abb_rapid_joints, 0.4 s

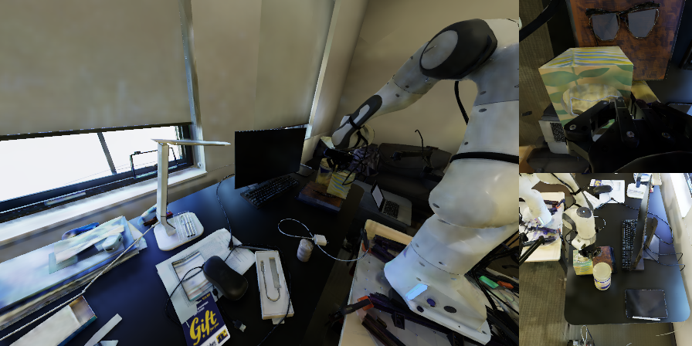R joints -35 14 -14 -130 -7 152 51, 366 -438 180, 0 -17 -98, 100 -2 0, 13. Camera 237 543 576, 51 -73 -45, -79 -61 8
MoveAbsJ [-35.0,14.4,-13.5,-130.4,-6.7,152.3,50.7], vmax, fine, tool0;
g_MoveTo 12.7;

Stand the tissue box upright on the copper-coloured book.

MoveAbsJ [-35.3,17.0,-13.3,-129.8,-6.1,154.1,50.1], vmax, fine, tool0;
g_MoveTo 0.0;
